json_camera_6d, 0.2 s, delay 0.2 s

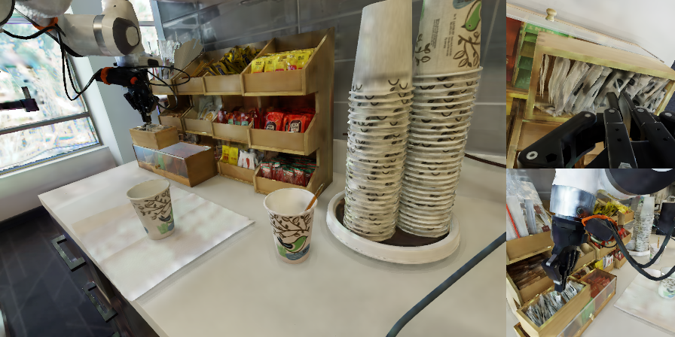R -374 -177 883, -1 81 58, -92 -23 30, 10. Camera 335, -11 -91 -39
{"arm": {"position": [-0.374, -0.177, 0.883], "rotation": [-0.381, 0.538, -0.752, -0.924, -0.229, 0.305], "gripper": 0.010}}

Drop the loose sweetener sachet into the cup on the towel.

{"arm": {"position": [-0.375, -0.168, 0.899], "rotation": [-0.377, 0.546, -0.748, -0.926, -0.238, 0.293], "gripper": 0.010}}
